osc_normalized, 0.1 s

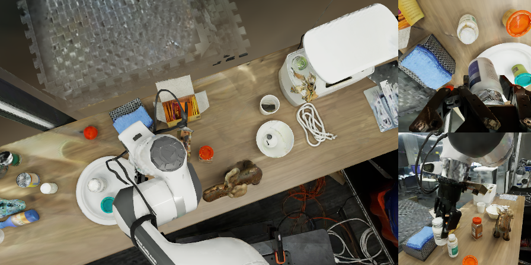R 522 293 163, 9 31 -95, -97 25 -1, 47. Camera 421 141 1138, 15 -3 -99, -17 -99 0

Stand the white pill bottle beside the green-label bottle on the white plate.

[-0.047, 0.089, -0.051, 0.007, 0.000, 0.146, 0.83]
